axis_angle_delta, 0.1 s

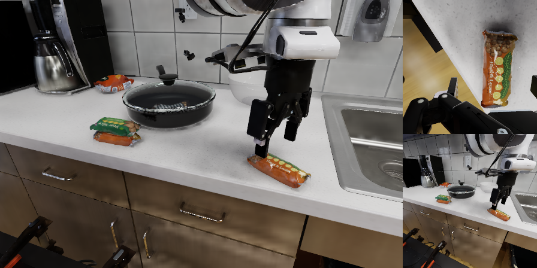R 412 -338 61, -3 1 -100, 87 -50 -3, 87. Camera 9 -336 293, 83 30 -47, 33 -94 -2

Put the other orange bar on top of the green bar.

position: 0.5 -0.5 -0.2; rotation: -0.57 -0.78 -0.26 1.8; gripper: 8.7
